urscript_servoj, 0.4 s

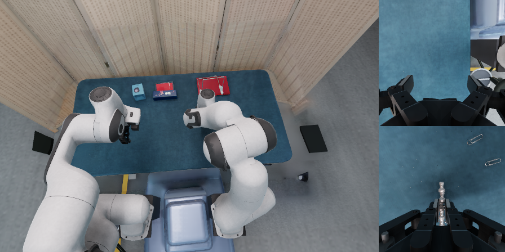R joints 25 22 -10 -133 8 154 69, 507 -130 45, 0 0 -100, -96 28 0, 10. L joints -1 -40 0 -153 -1 113 46, 334 242 312, -1 -1 -100, -100 3 1, 85. Camera 5 -21 1149, 39 -2 -92, -2 -100 2
servoj([0.4308, 0.3811, -0.1791, -2.3165, 0.1480, 2.6834, 1.2049]) # right
rq_move(226) # right
servoj([-0.0131, -0.6917, -0.0042, -2.6657, -0.0112, 1.9663, 0.7987]) # left
rq_move(0) # left

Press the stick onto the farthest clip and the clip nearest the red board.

servoj([0.4714, 0.4158, -0.2090, -2.3111, 0.1710, 2.6992, 1.3533]) # right
rq_move(255) # right
